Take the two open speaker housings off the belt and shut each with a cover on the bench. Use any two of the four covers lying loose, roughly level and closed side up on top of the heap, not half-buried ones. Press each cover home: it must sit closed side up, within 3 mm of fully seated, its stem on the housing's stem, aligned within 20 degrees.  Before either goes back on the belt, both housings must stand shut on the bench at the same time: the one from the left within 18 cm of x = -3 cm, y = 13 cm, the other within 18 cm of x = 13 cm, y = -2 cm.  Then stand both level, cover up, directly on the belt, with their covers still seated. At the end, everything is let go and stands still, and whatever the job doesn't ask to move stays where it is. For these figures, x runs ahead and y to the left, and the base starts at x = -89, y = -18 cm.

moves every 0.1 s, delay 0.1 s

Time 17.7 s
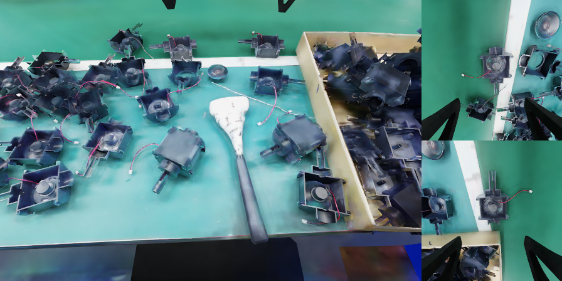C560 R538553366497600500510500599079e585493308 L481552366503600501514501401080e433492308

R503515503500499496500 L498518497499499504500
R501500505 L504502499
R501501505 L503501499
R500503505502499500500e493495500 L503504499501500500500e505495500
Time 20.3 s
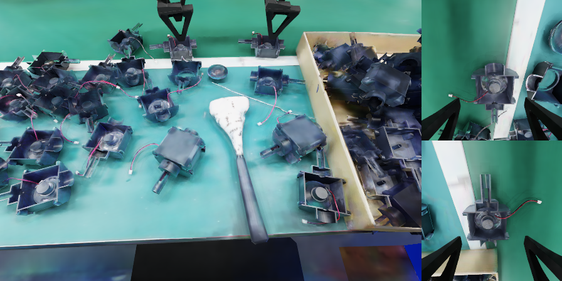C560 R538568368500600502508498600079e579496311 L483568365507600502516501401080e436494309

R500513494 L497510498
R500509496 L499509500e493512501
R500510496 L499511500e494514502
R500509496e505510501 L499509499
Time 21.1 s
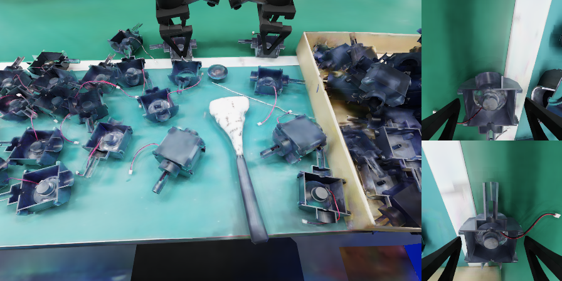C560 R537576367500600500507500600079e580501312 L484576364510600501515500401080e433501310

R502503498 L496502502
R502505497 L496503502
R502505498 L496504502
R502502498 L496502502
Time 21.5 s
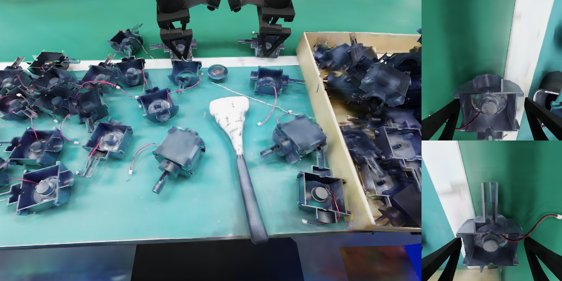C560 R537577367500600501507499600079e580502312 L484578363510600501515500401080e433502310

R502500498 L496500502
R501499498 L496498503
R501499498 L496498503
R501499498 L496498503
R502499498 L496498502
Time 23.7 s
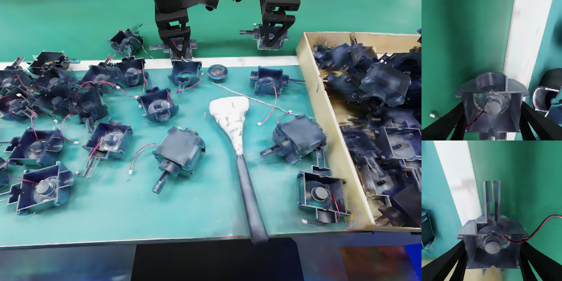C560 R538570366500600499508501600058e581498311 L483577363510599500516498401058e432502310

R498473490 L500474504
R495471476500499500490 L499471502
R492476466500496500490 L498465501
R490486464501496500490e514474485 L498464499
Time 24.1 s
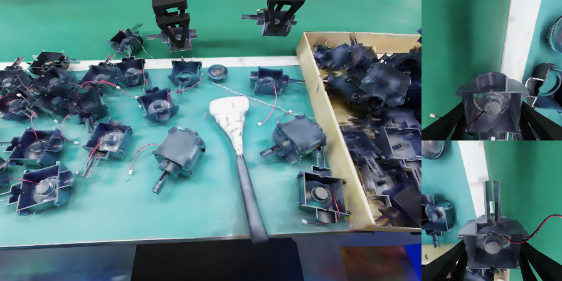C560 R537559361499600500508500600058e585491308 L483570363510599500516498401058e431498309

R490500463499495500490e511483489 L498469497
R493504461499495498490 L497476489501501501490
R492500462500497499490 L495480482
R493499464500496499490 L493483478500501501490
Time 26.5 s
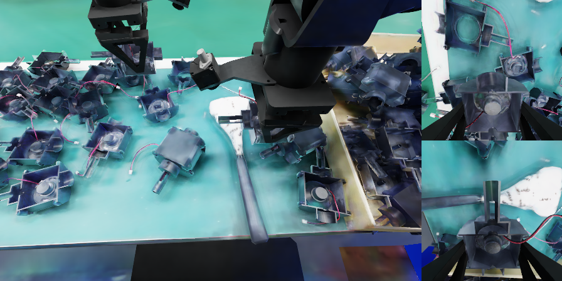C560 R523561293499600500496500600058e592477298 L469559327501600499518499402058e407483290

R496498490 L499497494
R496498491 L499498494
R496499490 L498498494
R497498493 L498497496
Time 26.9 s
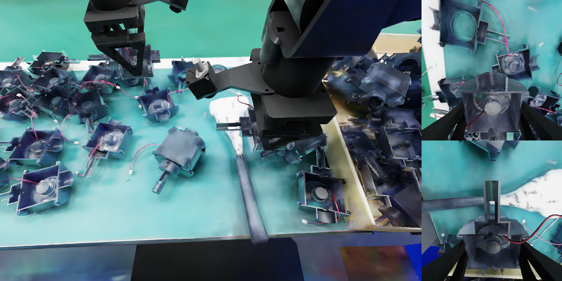C560 R522562290500600500495500600058e591476298 L468560325501600499518499402058e405483289

R498498496 L499497497
R498498499 L499497499
R498498499 L499497499
R498498499 L499497499
R498498499 L499497499
R498499499 L499496499
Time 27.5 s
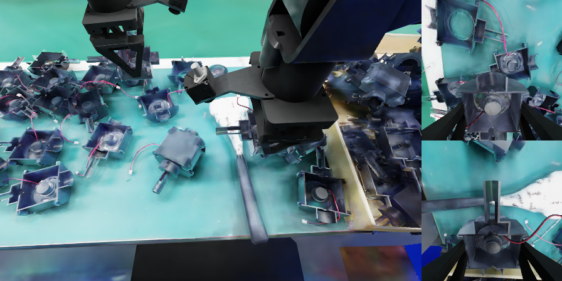C560 R522561289500600500494500600058e590476298 L468560325501600499518499402058e405483288

L499497500
L500498500
hold
hold
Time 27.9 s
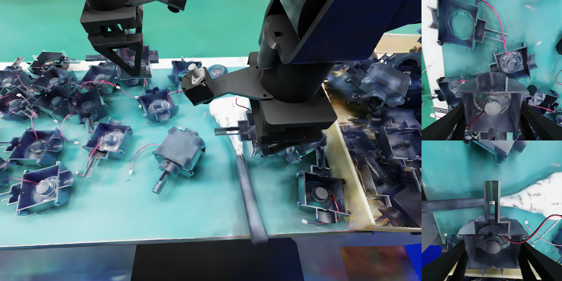C560 R521561289500600500494500600058e589475298 L468559325501600499518499402058e404483288

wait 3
B497504500
B494507500
B490511500
B487513500
B485514500
B484515500
B484515500
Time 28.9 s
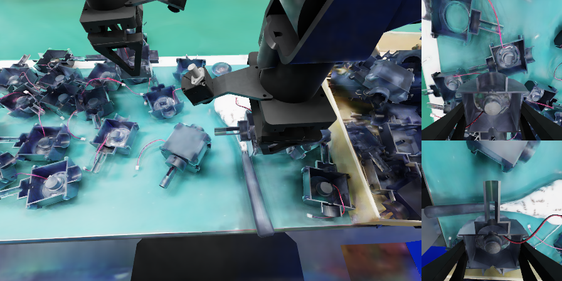C560 R518560287500600500494500600058e585474297 L464558323501600500518499402058e401482286

B484515500
B484514500
B485514500
B485514500
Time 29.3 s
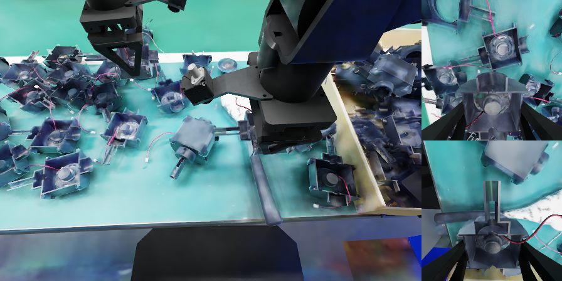C559 R519559288500600500494500600058e587473297 L466556324501600500518499402058e403481287

B485514500
B485514500
B484514500
B484514500
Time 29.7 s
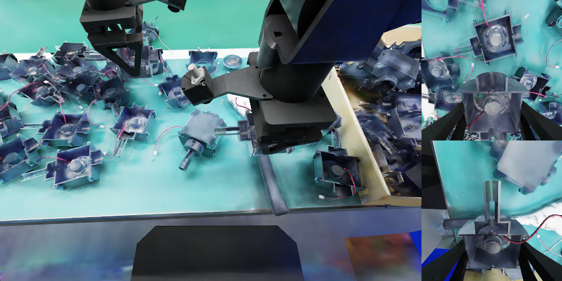C560 R518558284500600500494500600058e586472293 L465555320501600500518499402058e402479283

B484514500
B484514500
B485514500
B485515500
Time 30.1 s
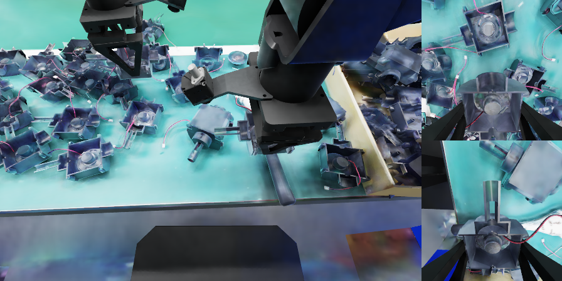C560 R520559286500600500494500600058e588473296 L466557322501600500518499402058e403481285

B485515500
B485515500
B484514500
B484514500
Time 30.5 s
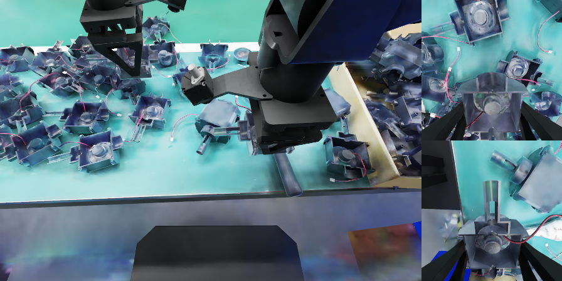C560 R518559286500600500495500600058e586473295 L465556322501600500517499402058e401481286

B484514500
B484514500
B488511500
B492508500
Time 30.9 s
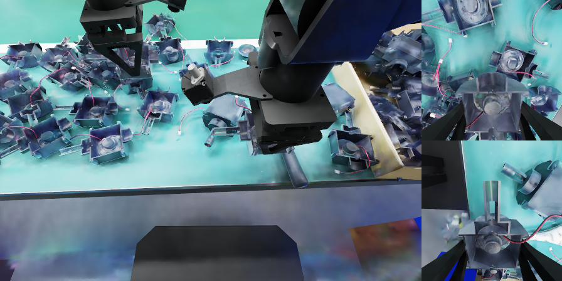C560 R519557285500600500494500600058e587471295 L466555322501600500518499402058e403479285

B495504500
hold
hold
hold
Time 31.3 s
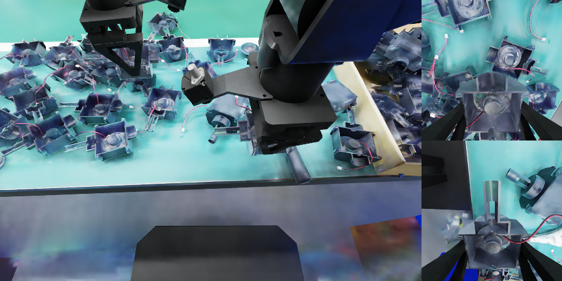C560 R521557289500600500494500600058e589471299 L468555326501600500518499402058e404479289

hold
R500508500
R499516500
R500524499
R501527496
R502524496e500526514
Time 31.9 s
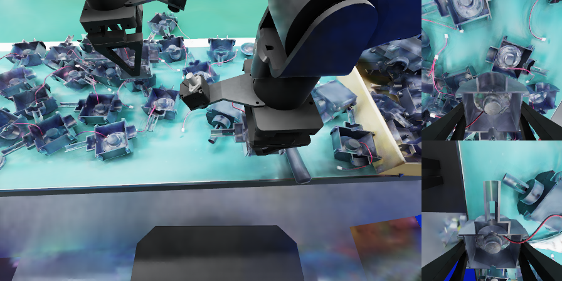C560 R520562291499600502495498600058e587473301 L468555326501600500518499402058e404479289

R501519497e503525512
R500514495497500501490
R501509498
R501509500
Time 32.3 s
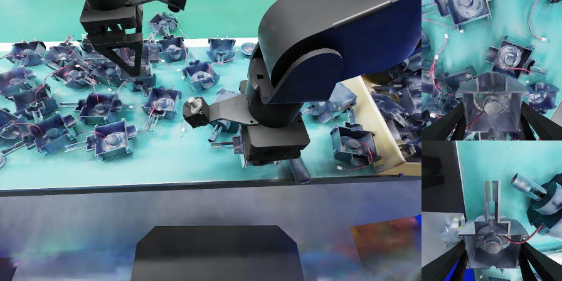C560 R520568290500600500494500600058e586480305 L468555326501600500518499402058e404479289

R502511499
R503512498e504518506
R502512499e505519506
R501512497
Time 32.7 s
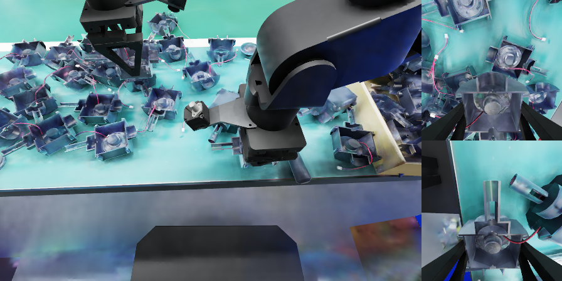C560 R520570290500600501494499600058e586483306 L468555326501600500518499402058e404479289

R501507500
R501504500
R501503500
R502503500
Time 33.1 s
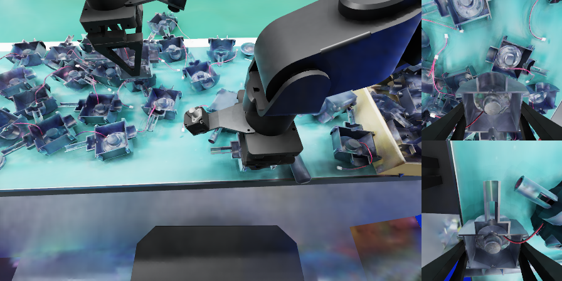C560 R520572290500600500494500600058e586485307 L468555326501600500518499402058e404479289

R502504500
R502504500
R501502500
hold
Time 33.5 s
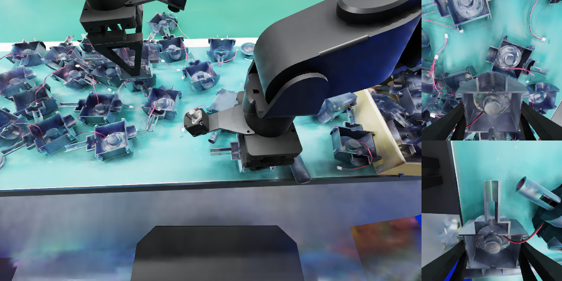C560 R520572289499600500494500600058e586486308 L468555326501600500518499402058e404479289

hold
hold
R500502501
R500504501
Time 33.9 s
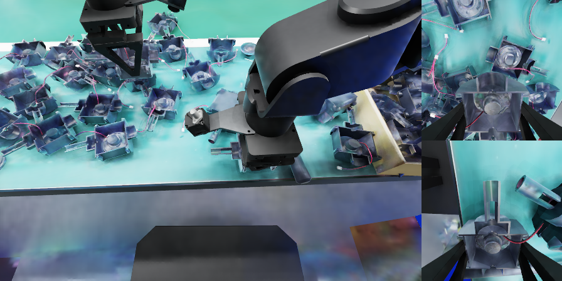C560 R520573290499600500494500600058e586487308 L468555326501600500518499402058e404479289

R501505500
R501505499
R500503500e503509502
Re503508502
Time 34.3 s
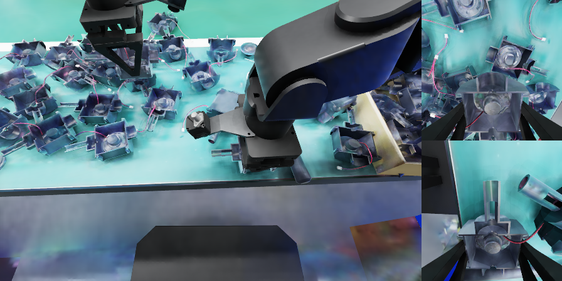C560 R520574289499600500493500600058e586488308 L468555326501600500518499402058e404479289

R499502499499501501519
R500502499499501500519
R500502499499501500518
hold
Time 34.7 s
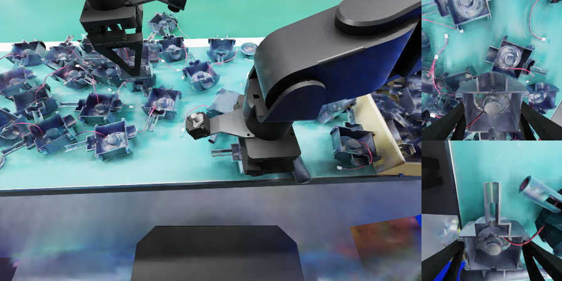C560 R520574289499600500494500600073e587490308 L468555326501600500518499402058e404479289

hold
hold
hold
R500491501 L501500498
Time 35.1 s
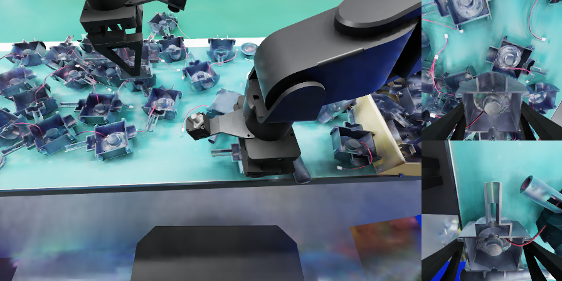C560 R520574289499600500494500600075e587490308 L468555326501600500518499402058e404479289

R500482501 L502500495
R500470502 L504500491500499500490
R500459505503500501500 L505500489
R500468504503499502500 L504500491
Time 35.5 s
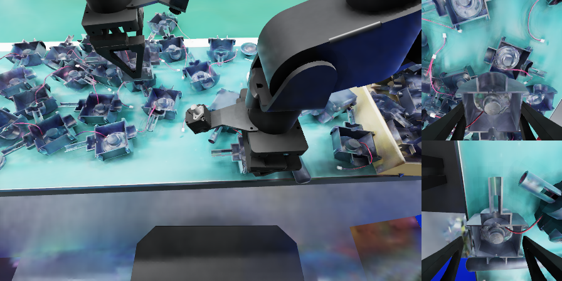C560 R521568289500600497495503600075e590486306 L469555324500600500520500402058e404478289

R511475503503504502500 L504500490
R525478500502509502500e532479474 L505500489500499499490
R526479499503508502500e532478472 L505500489
R530485498503508501500 L504501488499499499490
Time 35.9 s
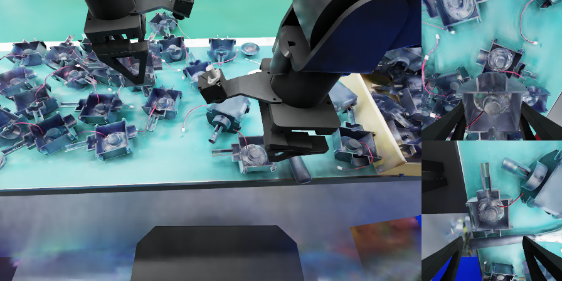C560 R526559291497600500503500600075e599480299 L470555321500600500520500402058e404478289

R534493495501510502500 L505500488
R539494495501512502500 L505500486500499499490
R538492496502511502500 L506500484
R536491496502511502500 L506501483500499499490
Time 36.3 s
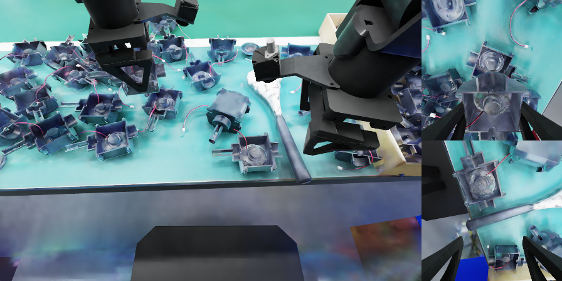C560 R539556291495600503519498598075e614479287 L472556317501600500523500403058e404478288

R536492496502512502500 L507500483500499498490
R536493497503511502500 L507500483500499498490
R536494497503511502500 L507499483
R535495497502512503500 L508499482500499499490
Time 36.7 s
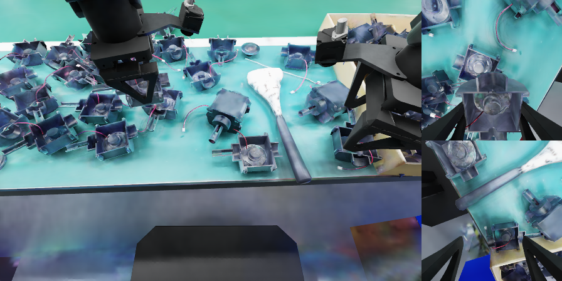C560 R554554291493600505537498593075e630483271 L474557311502600501526500404058e404477288

R534495498503511503500 L509500482e499503502
R535496499503512502500 L508500482500500499490e499504502
R535496501503513502500 L509502482
R535496502503512503500 L508506480498500499490
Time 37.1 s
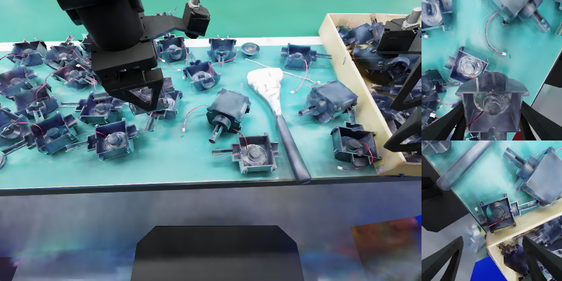C560 R568554290491599508552498585075e641491252 L477555306504600504530502405058e404477288

R537496505504514503500 L510505479499500499490
R538497506504515503500 L509505479499501499490
R536498504503514503500 L508505480498501499490
R538498505503514503500 L508504482
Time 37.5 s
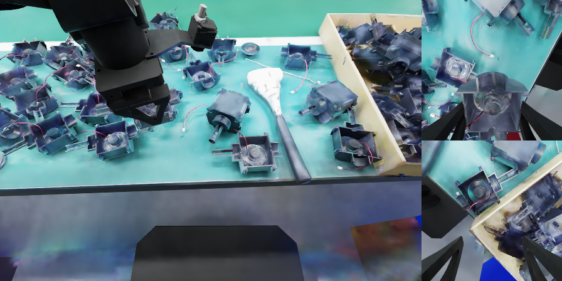C560 R582554290490599512566498575075e647501234 L479556300505600505533503405058e406476289

R537498505503514503500 L508504483499500499490
R538498506504515502500 L508504483
R538498505504514502500 L506504483
R537497505504514503500 L507504484498501499490
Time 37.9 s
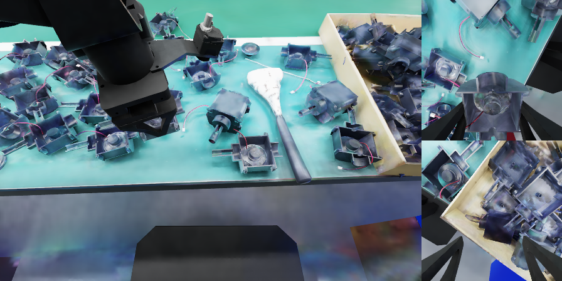C560 R596555290489598515579499562075e649509220 L481556296506600505535503406058e408475290

R524496505503509502500e498503482 L505504489
R521495505503507501500e498497487 L504504490
R521500501500507500500 L504503491
R522498503502508501500 L504504490498500500490
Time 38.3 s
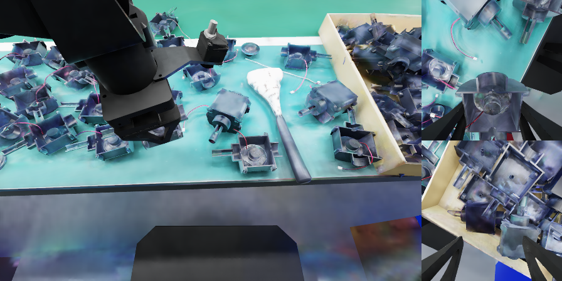C560 R606555291490598518586499551075e648512212 L483557293507600505535503406058e409475291

R520498502502507501500 L504504491
R515498502502505500500 L503504492
R512497503502504500500 L503503492
R511498502502504500500e499493494 L503503493
